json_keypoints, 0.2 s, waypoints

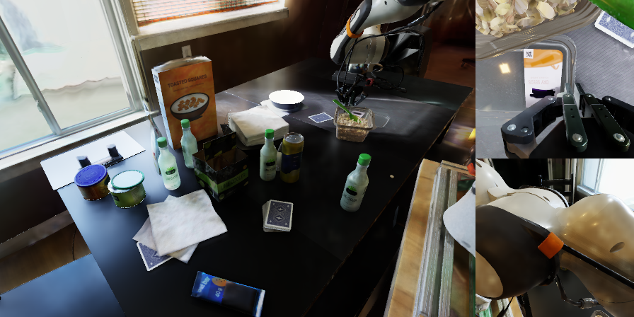R 414 -589 16, 0 1 -100, 100 -8 0, 7. Camera 202 507 517, 48 -64 -59, -81 -58 -4
{"arm": {"points": [413.7, -590.3, 136.3, 400.4, -587.8, 16.3, 427.1, -589.9, 16.3]}}

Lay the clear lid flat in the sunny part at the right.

{"arm": {"points": [412.9, -584.8, 137.5, 403.4, -583.4, 17.5, 423.3, -585.0, 17.5]}}
